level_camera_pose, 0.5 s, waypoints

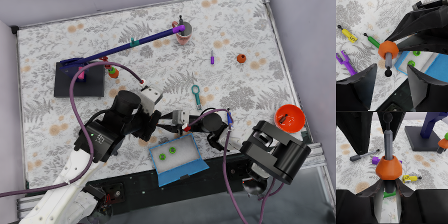R -45 765 107, -100 -2 7, 7 -9 99, 18. L -69 704 95, 45 82 35, 80 -19 -57, 50. Camera 883, 0 98 18, 100 0 0
R489691277400498507507491599018 L483676274545582535580481443050

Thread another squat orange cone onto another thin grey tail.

R489693295402500522522492597000 L481673270544584533578483440050
